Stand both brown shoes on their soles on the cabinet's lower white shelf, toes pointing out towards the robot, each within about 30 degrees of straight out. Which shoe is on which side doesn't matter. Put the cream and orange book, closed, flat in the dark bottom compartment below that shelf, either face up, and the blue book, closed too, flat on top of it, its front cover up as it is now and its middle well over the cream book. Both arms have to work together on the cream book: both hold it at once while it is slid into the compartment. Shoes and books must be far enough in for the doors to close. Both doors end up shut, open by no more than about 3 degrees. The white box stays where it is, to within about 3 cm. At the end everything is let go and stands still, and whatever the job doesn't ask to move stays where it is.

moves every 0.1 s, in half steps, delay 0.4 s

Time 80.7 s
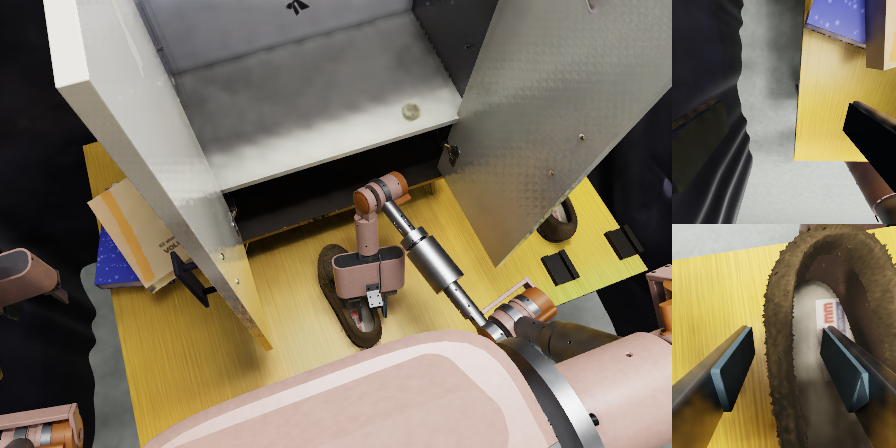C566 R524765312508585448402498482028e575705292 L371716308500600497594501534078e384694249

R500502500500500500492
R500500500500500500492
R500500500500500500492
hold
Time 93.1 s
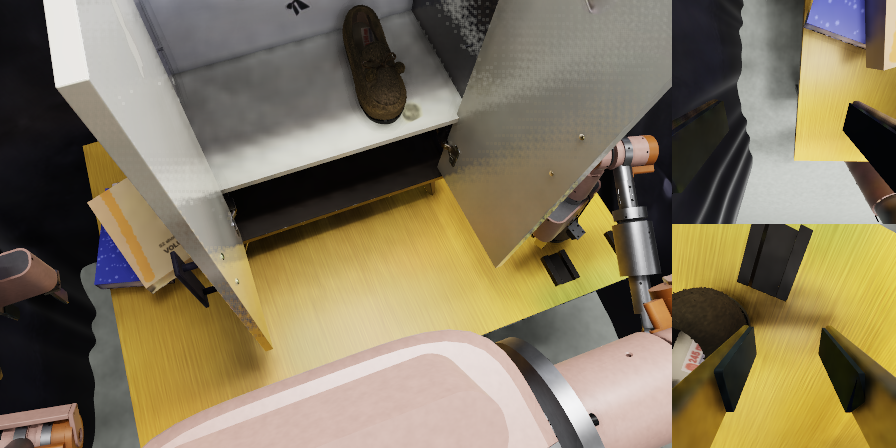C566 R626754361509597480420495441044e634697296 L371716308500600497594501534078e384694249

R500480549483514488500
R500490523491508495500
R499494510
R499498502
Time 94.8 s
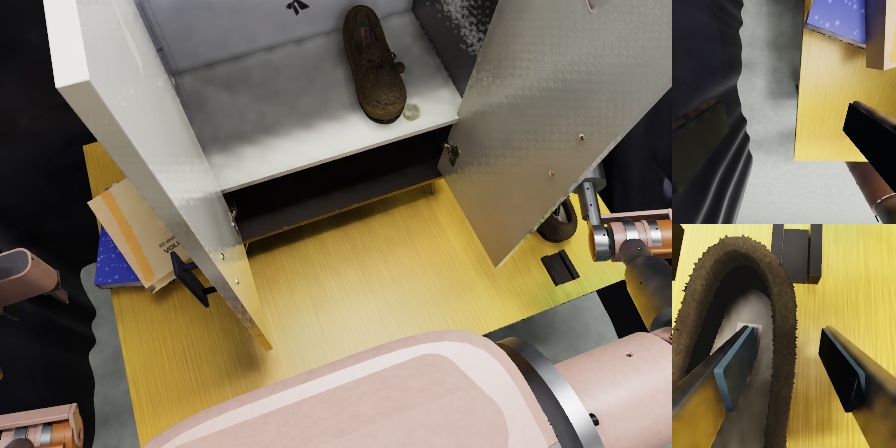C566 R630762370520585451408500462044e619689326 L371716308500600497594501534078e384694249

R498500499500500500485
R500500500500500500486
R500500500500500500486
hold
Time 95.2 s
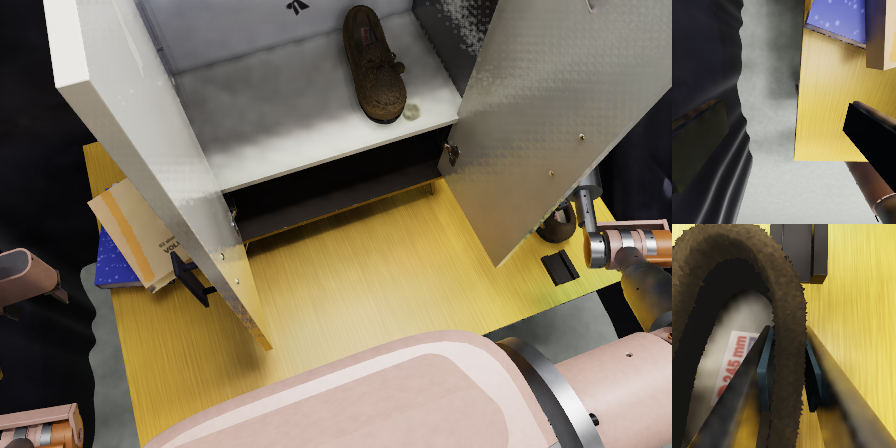C566 R631766369521585452408501462016e618691324 L371716308500600497594501534078e384694249

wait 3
R501480496500496500490
R502458494499494502490
R508436484499484502490
R513424475501476503490
R525446447506462506490
R536470426511450510490
R553488404514440509490e582532349
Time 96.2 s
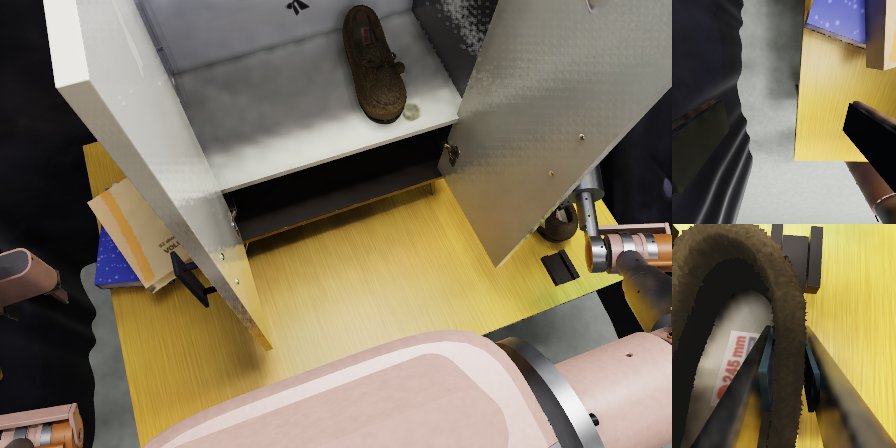C566 R630759367522585452410498456015e621693319 L371716308500600497594501534078e384694249

R560492400518434508490e592514329
R555502396516434503490
R550506399514432496490
R526516397510432491490
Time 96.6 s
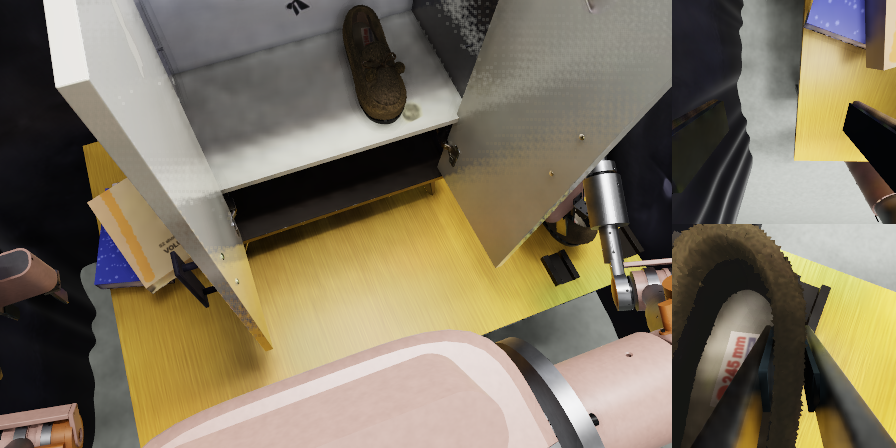C566 R637751354530590467432496427015e634697299 L371716308500600497594501534078e384694249

R507520396507432487490e562442346
R472524397503430484490e541446370
R449524397503432480490
R411516414500434481490
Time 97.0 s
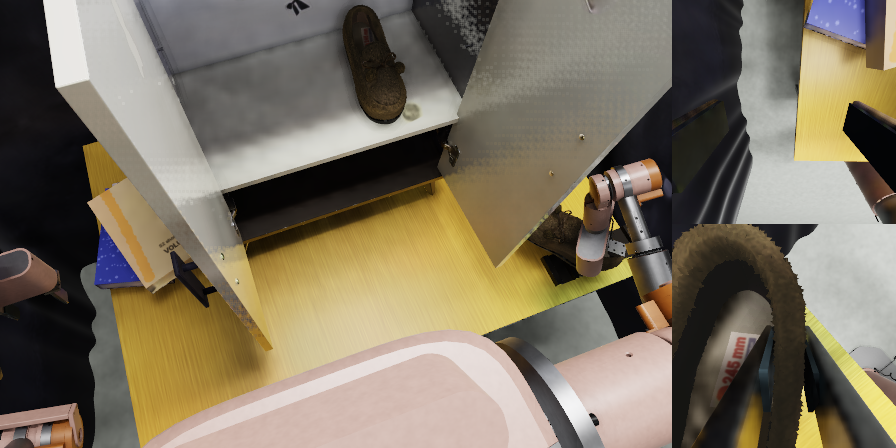C566 R647752334540591495474506404014e650693266 L371716308500600497594501534078e384694249

R386506431500436481490
R368498458501444485490
R361496473498452489490e426554487
R358490488501460492490e412562492
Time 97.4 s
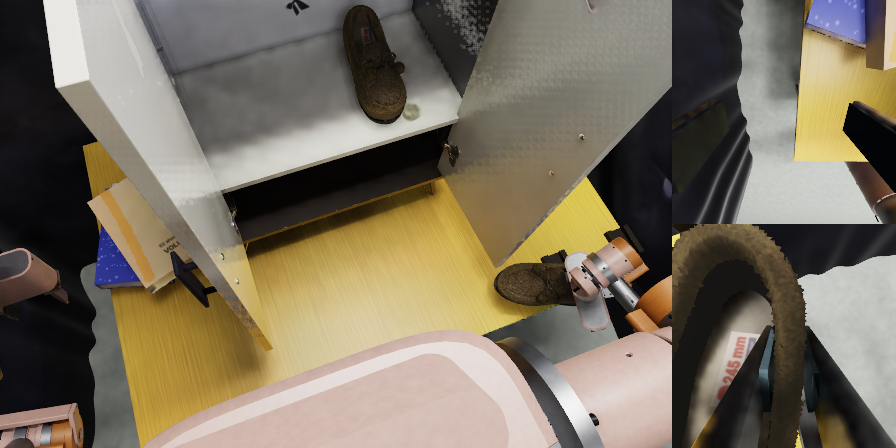C566 R640756318548586516518508402014e657686246 L371716308500600497594501534078e384694249

R357490490500464494490
R359480497499464496490
R360472502499464496490
R366458515501466496490e406544516
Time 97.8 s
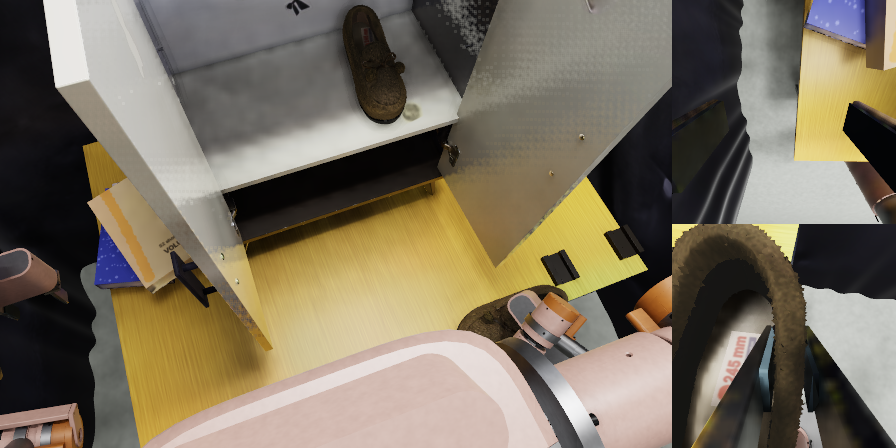C566 R611755310548580536558503418014e646692242 L371716308500600497594501534078e384694249

R369448524503468499490e404540521
R377440537502472501490
R380434545502472501490
R384434553501472503490
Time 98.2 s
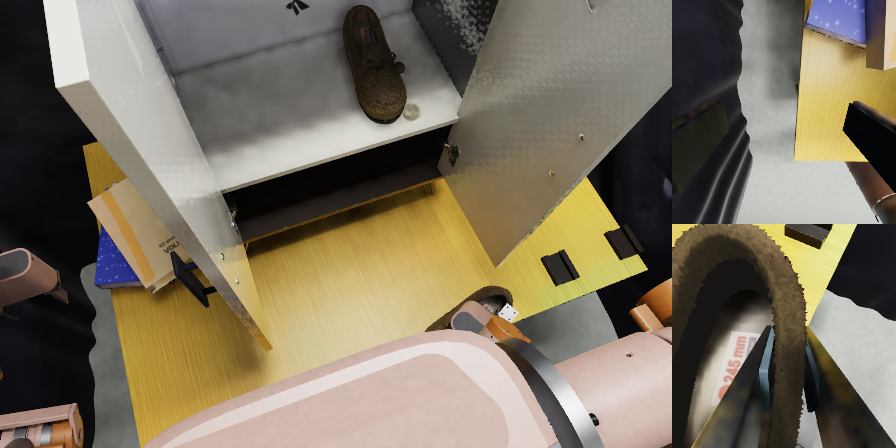C566 R583750310540579547578498437014e629703246 L371716308500600497594501534078e384694249

R383434555501470503490
R387432558501470503490
R389430557501472503490e402506563
R394424556501472504490e404500568
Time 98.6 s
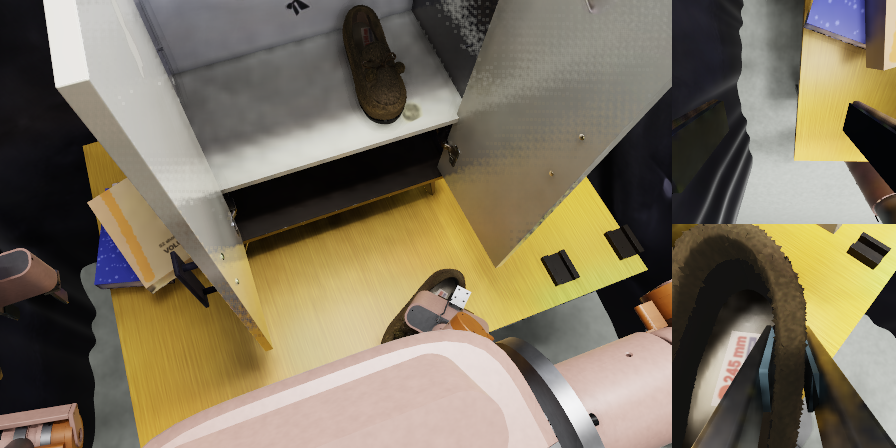C566 R560738318530578554589497455014e609709254 L371716308500600497594501534078e384694249

R396420555500470506490
R399412554500470506490
R402408550498470506490
R404406549498470506490e411464604
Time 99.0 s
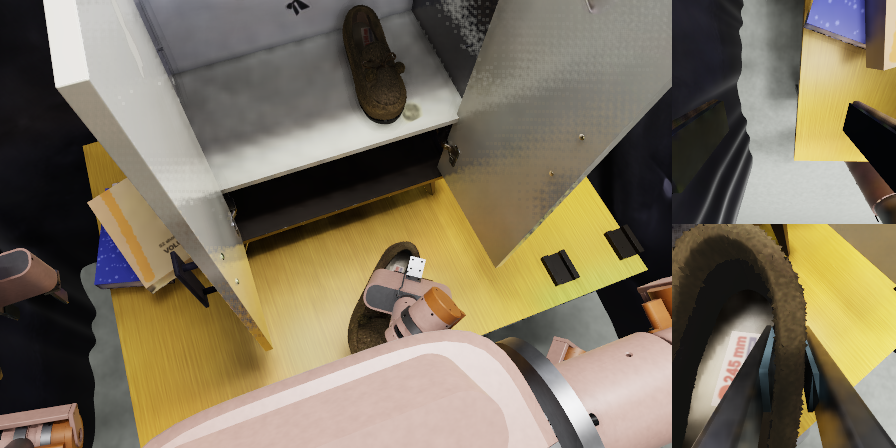C566 R540726328519579559597496474014e593711266 L371716308500600497594501534078e384694249

R405404547498468506490e416454613
R407400548497466503490
R410398545495468502490
R419402537493472502490e425422601
